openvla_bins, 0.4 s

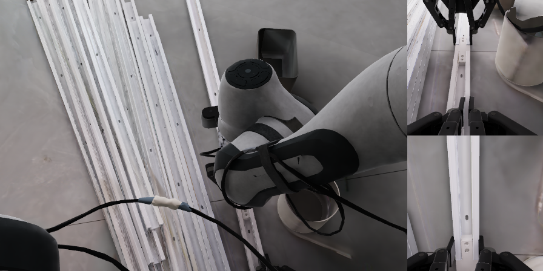R 74 104 913, 3 55 83, 98 -17 8, 33. L 118 248 836, -12 -42 90, 99 -15 7, 9. Camera 883, 0 -43 -90

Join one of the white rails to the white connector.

128 130 127 124 130 130 143 128 127 128 128 128 128 67
